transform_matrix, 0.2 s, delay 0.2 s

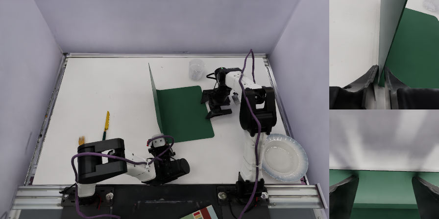R 397 -199 15, -3 13 -99, -98 -18 1, 81. L 226 9 58, 99 11 -11, 14 -95 29, 8. Camera -166 6 953, 51 0 -86, 0 -100 0
right matrix: 0.178 -0.983 -0.032 0.397 -0.975 -0.181 0.130 -0.199 -0.134 0.008 -0.991 0.015; gripper: 0.081
left matrix: 0.070 0.136 0.988 0.226 0.297 -0.949 0.109 0.009 0.952 0.286 -0.107 0.058; gripper: 0.008

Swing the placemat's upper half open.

right matrix: 0.165 -0.983 -0.076 0.386 -0.981 -0.171 0.087 -0.207 -0.099 0.060 -0.993 0.000; gripper: 0.082
left matrix: 0.109 0.168 0.980 0.221 0.647 -0.760 0.058 0.027 0.754 0.628 -0.192 0.054; gripper: 0.029
